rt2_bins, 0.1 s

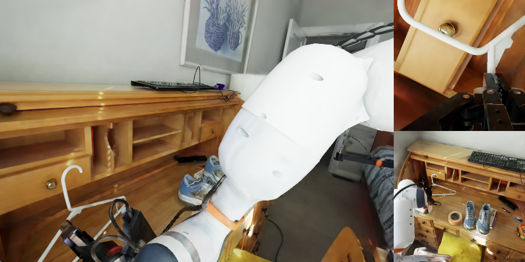R 757 315 125, 100 3 7, 8 -45 -89, 7. Camera 345 464 473, 52 -81 -26, -83 -56 9

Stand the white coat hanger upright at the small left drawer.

0 128 128 128 128 128 128 254
